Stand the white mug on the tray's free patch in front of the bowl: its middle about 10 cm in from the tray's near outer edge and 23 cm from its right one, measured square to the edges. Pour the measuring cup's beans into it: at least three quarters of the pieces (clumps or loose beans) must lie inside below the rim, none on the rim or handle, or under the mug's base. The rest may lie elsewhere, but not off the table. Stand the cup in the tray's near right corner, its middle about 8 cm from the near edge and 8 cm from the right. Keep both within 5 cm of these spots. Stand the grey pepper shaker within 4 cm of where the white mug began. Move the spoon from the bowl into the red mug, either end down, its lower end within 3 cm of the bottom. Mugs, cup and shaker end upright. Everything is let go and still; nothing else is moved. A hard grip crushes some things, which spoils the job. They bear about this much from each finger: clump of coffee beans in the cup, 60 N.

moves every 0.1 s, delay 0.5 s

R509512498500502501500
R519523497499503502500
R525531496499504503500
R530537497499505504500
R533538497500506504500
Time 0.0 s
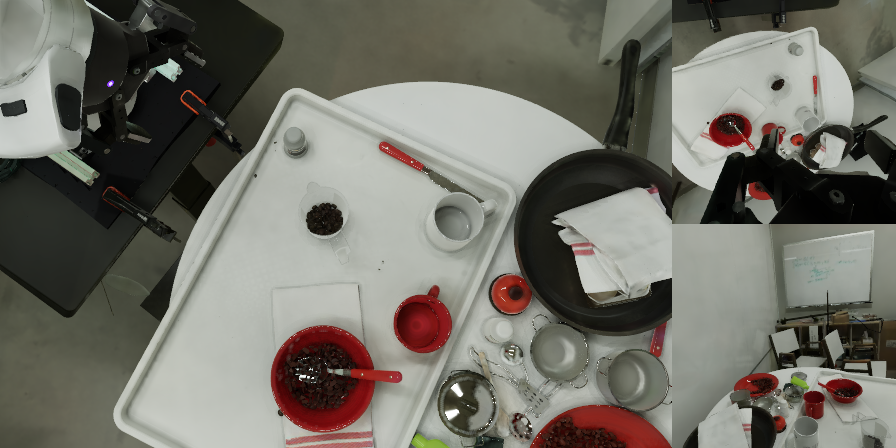C580 R465655308534594509562471573083e357614381

R535539497500506504500
R526528499501505503500
R526529499501505503491
R528529499501505502491
R532534498500506502494
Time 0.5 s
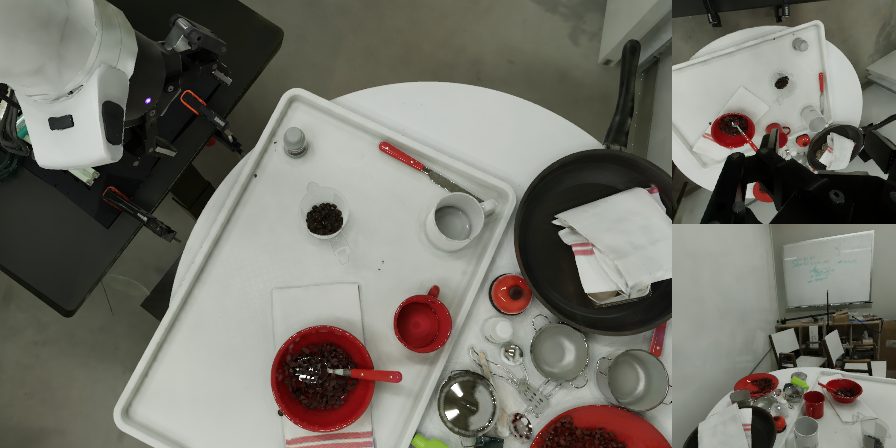C580 R471663306531595506565474571083e360611380

R525527500500505502500
R526529500501505503493
R528530499501505503493
R532534498501506503495
R526527500501505502500
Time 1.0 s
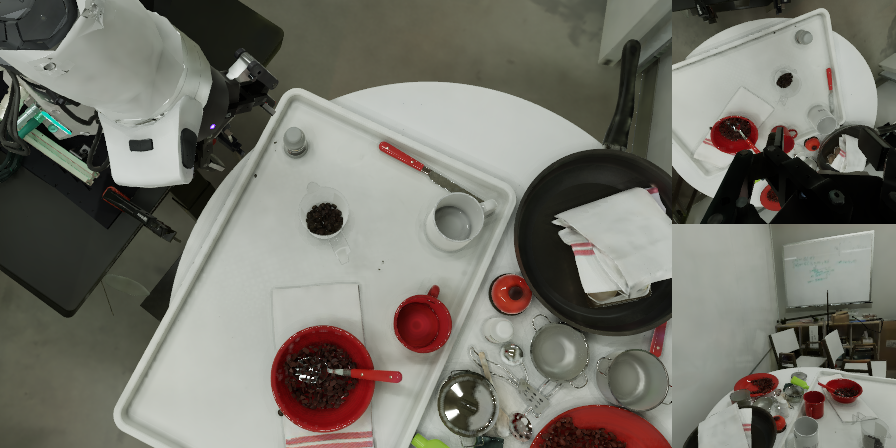C580 R480675304527596504570478568074e369604375

R527529499501505502493
R530529498501506502493
R534532498501506503495
R528525499501505503500
R530527498501505503492
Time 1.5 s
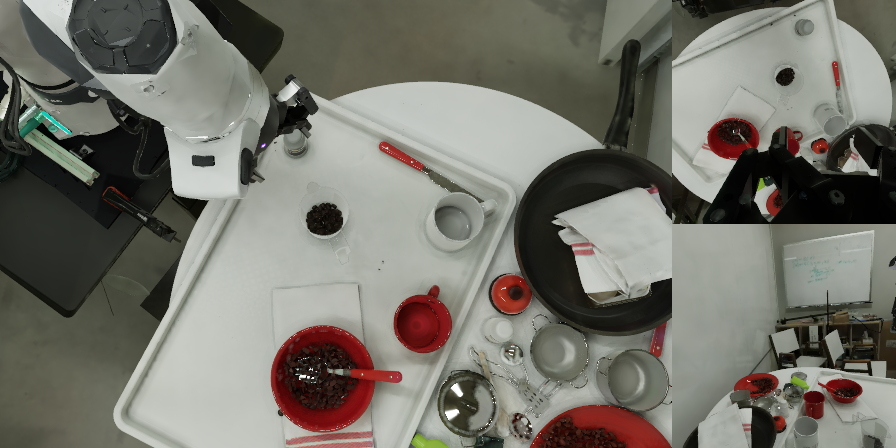C580 R489686302523597502574481564067e379598369

R532528496501506503493
R535532495501506503493
R528525496501505503500
R528528494500505504493
R530529493500505504493
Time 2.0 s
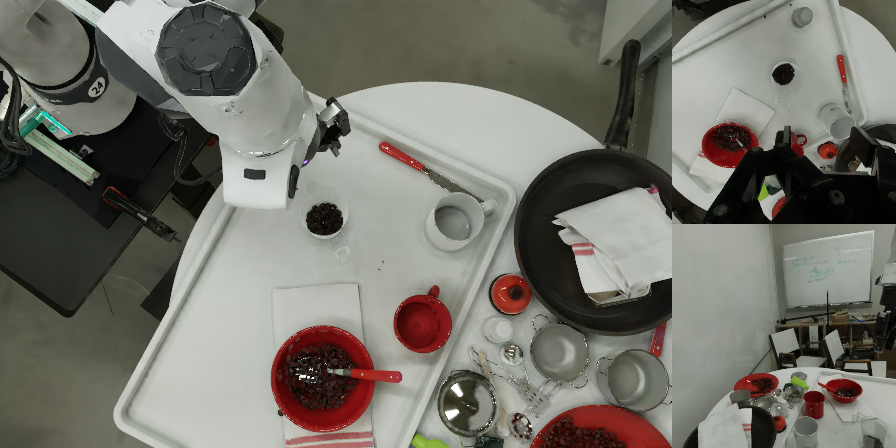C580 R498698302520598500578484560060e391594362

R533533492500506504495
R526526493500505503500
R527529492500505504500
R529530491500505504500
R533534491500506504500
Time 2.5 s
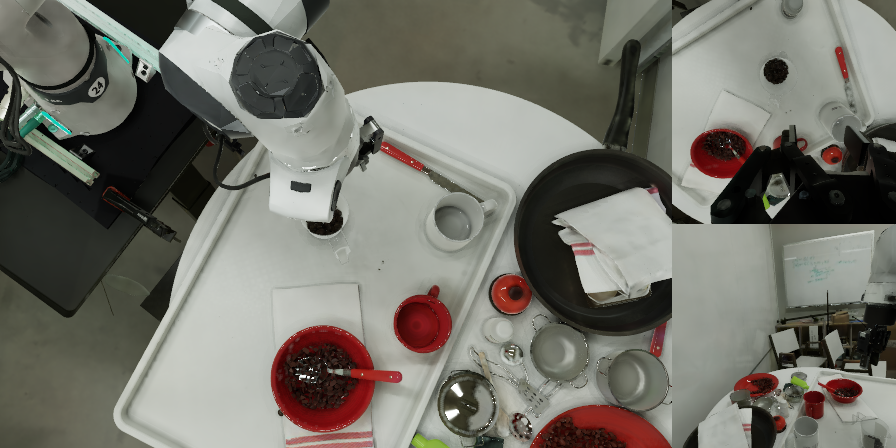C580 R507708301517599500582486555048e405592354

R527527492500505503500
R528529492500505504500
R530531492500505504500
R534534492500506504500
R528527495500505503500
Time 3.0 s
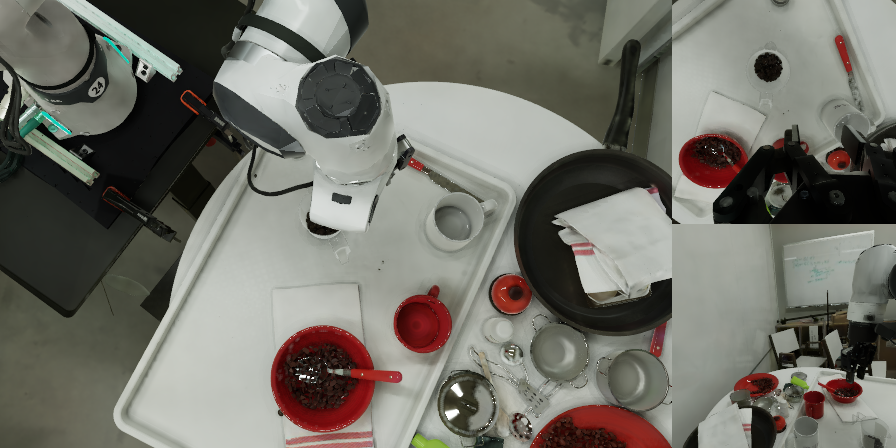C580 R516719300512599500585489551045e418593345

R530530495500505503500
R531532494500505504500
R533533493500506504500
R527528493500505503500
R524526493500505503500
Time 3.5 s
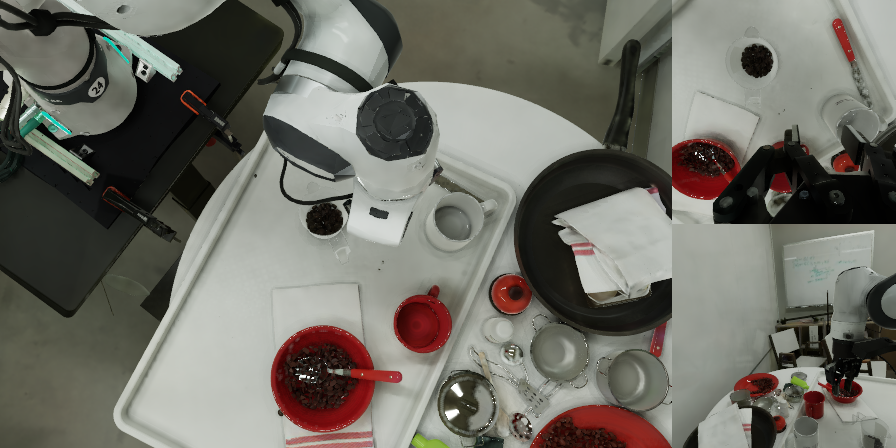C580 R525730297508600499589493546045e432598336

R520522493499504503500
R519519493499504503500
R516516494499503503500
R513514494499503503500
R510511494499502503500
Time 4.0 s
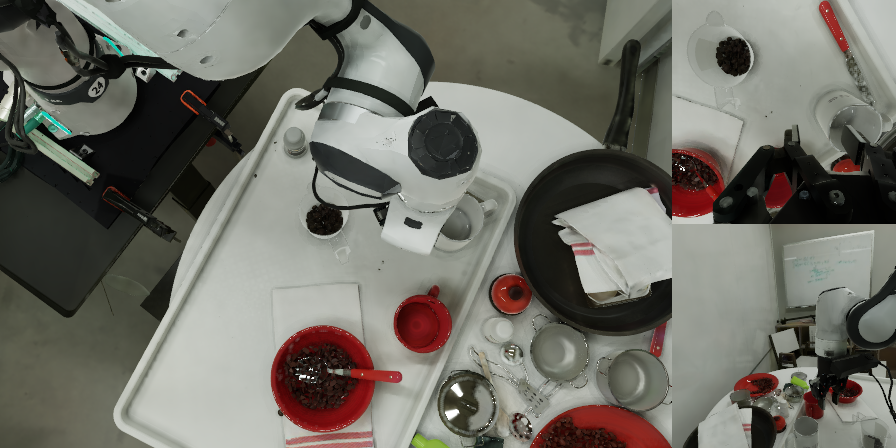C580 R534741297505600501591495541045e443605329

R508509495499502504500
R506508496499502504500
R506508496499502504500
R505508496499502504500
R503506496499502503500
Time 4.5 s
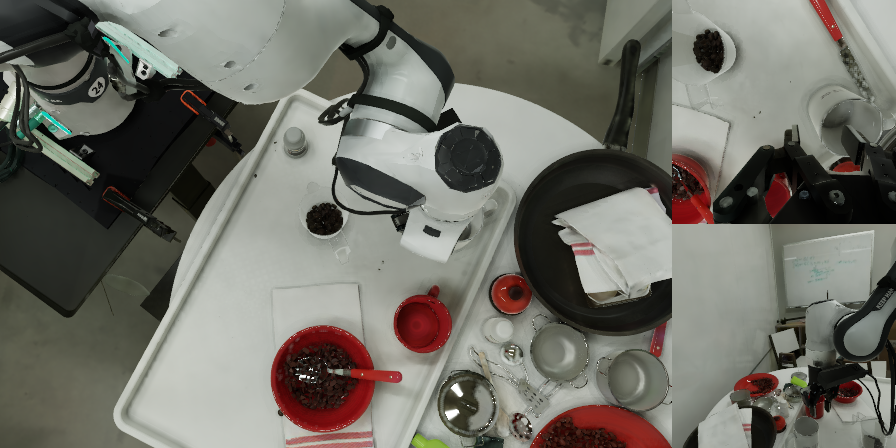C580 R540748296504600501593496538045e450611326

R501503497499502503500
R499501497499501503500
R498500497499501503500
R497499498499501503500
R497499498499501503500
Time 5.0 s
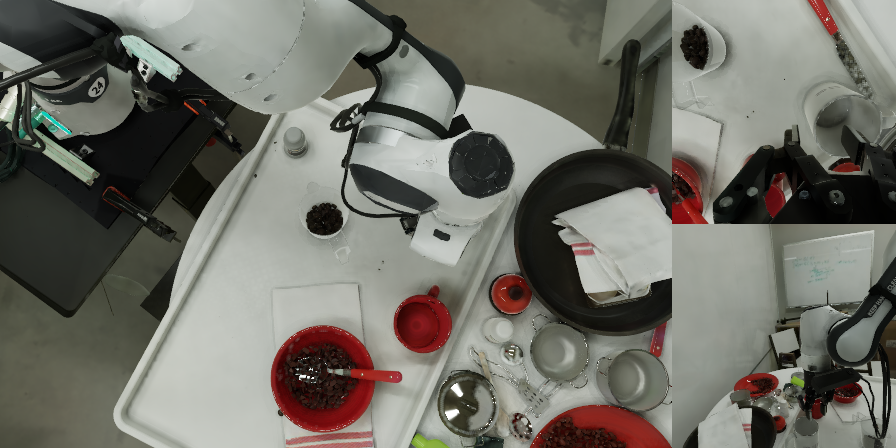C580 R543751295503600501593497536045e454614325

R498499498
hold
hold
hold
hold
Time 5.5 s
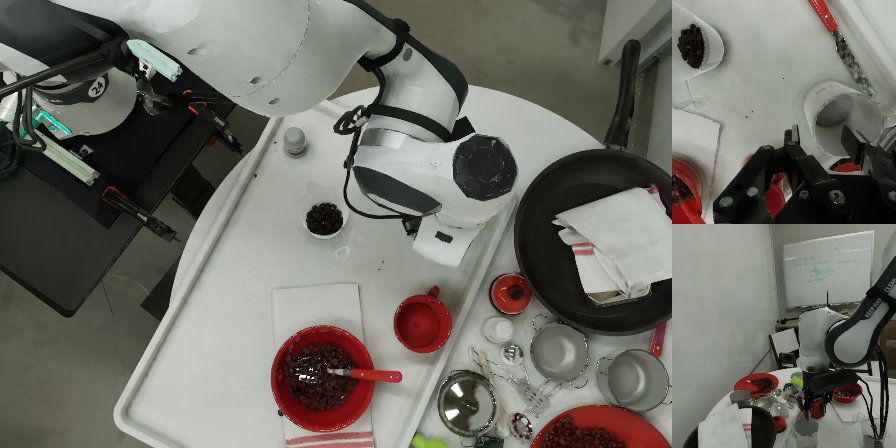C580 R544751295502600501593498535045e455615325

hold
hold
hold
hold
R500510501
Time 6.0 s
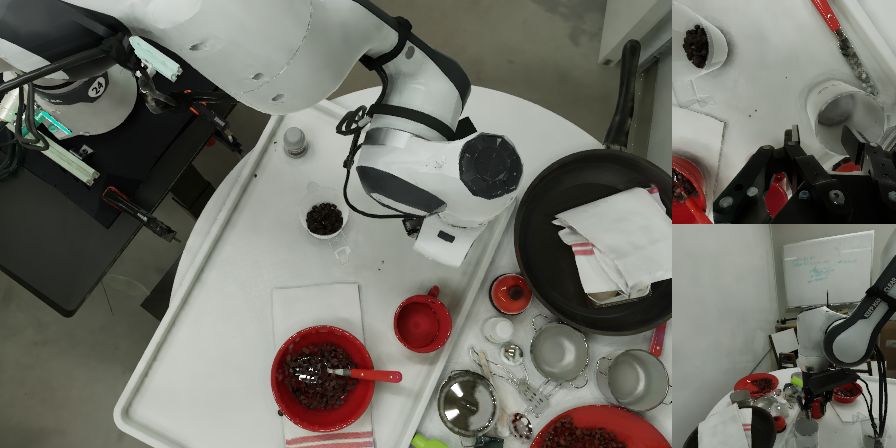C580 R543751294500600500594500535045e455615325

R500518501
R501524501
R502525500
R504519500
R505515499
R505512499
R505510499
R504510499
R504508499
R504508499
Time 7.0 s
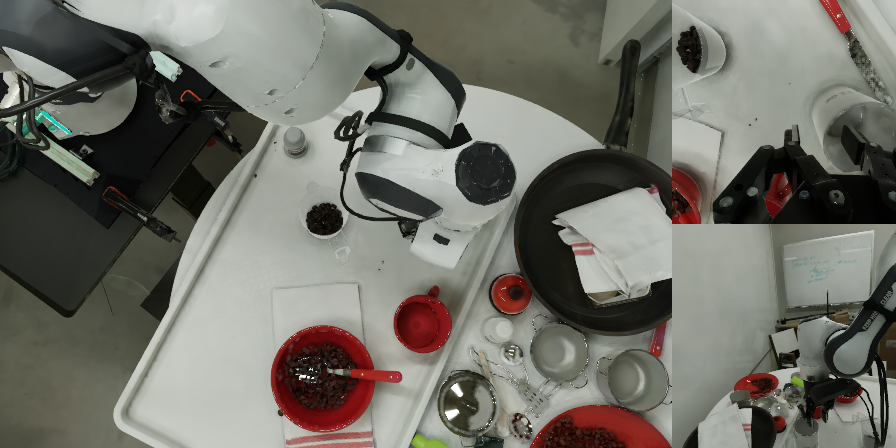C580 R542759295498600501594501535045e458619324

R504509499
R504507499
R504505499
R504502499
R504501498
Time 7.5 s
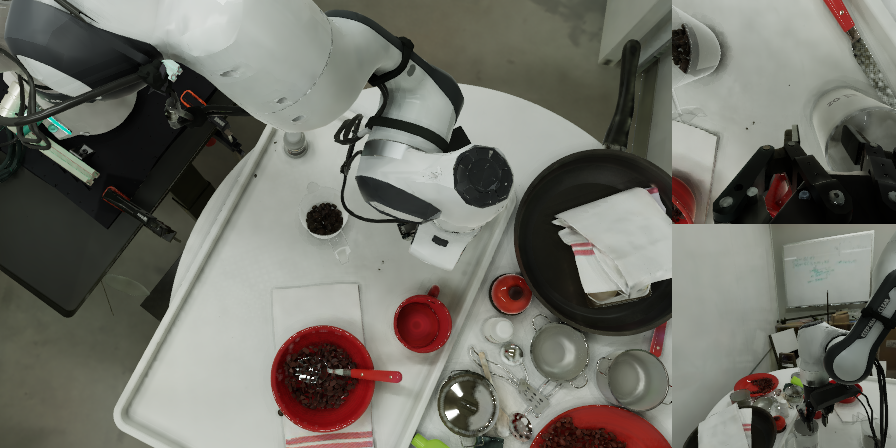C580 R542762295498600501594501535045e460621323

R503500499
hold
R500500500499500500460
R499500500500500500460
R499500501500500500460
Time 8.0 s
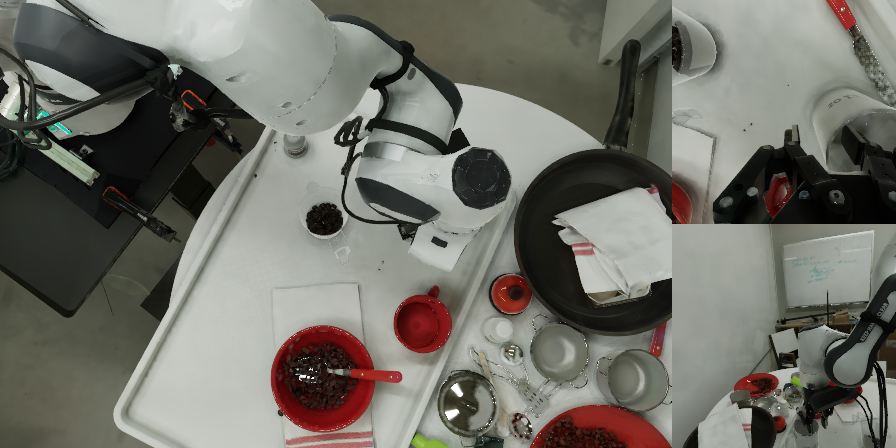C580 R543764295499600501594501535045e460622323

R499500501500500500468
R499500500500500500477
R499500500500500500486
R498500501500500500493
R498500501500500500493
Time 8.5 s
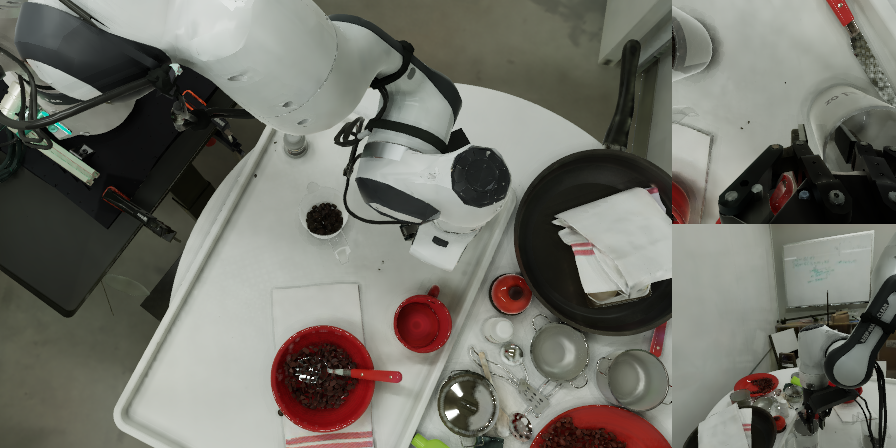C580 R543764295500600500594500535028e461622323

R498500501500500500493
hold
hold
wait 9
R497479500
R496457499
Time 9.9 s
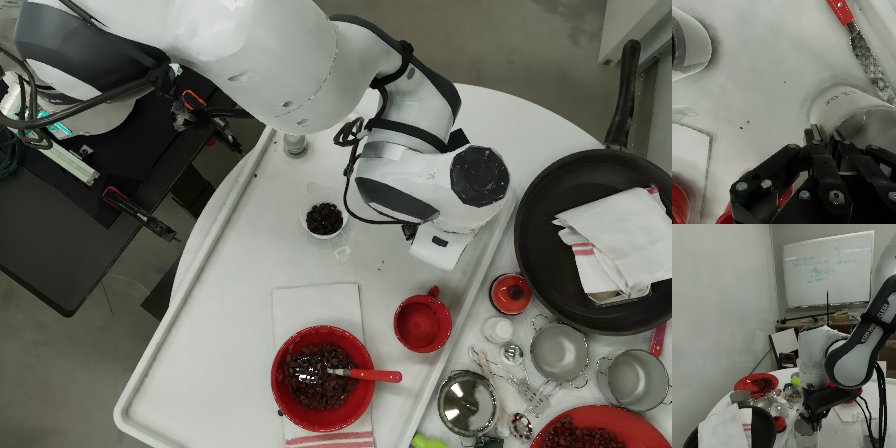C580 R544764295500600500594500535007e461622323

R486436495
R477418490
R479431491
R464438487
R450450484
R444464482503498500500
